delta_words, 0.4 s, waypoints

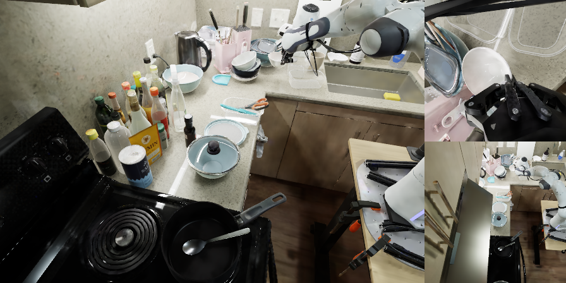R 390 563 1227, -6 89 45, 13 45 -88, 5. Camera 686, 0 69 72, 100 0 0

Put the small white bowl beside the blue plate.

R left 68 up 14 near 117 tipnear 1 ccw 9 close 5
